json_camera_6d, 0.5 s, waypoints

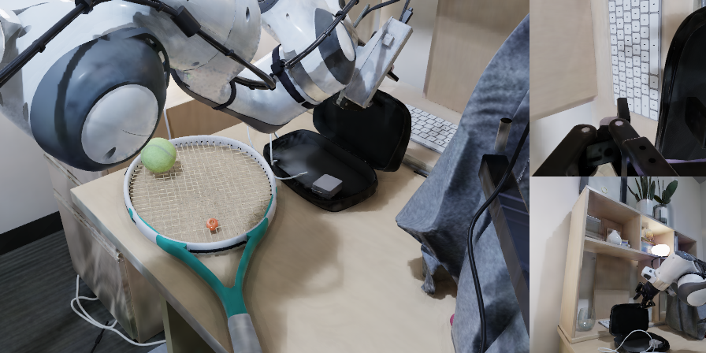R 213 -155 1015, 62 27 74, -51 85 12, 49. Camera 604, 0 -83 -55
{"arm": {"position": [0.213, -0.155, 1.015], "rotation": [0.598, 0.454, -0.660, -0.511, 0.851, 0.121], "gripper": 0.049}}

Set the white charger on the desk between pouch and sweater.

{"arm": {"position": [0.161, -0.133, 0.977], "rotation": [0.361, 0.629, -0.688, -0.741, 0.642, 0.198], "gripper": 0.048}}
